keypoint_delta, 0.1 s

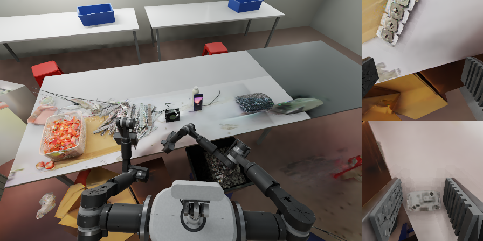R -108 1147 660, -49 87 8, 17 0 99, 38. L -347 1077 623, 1 100 -2, 100 -1 -6, 80. Camera 1163, 1 78 63, 100 -2 0

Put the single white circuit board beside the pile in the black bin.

R500500500501500511498500489 L500500500
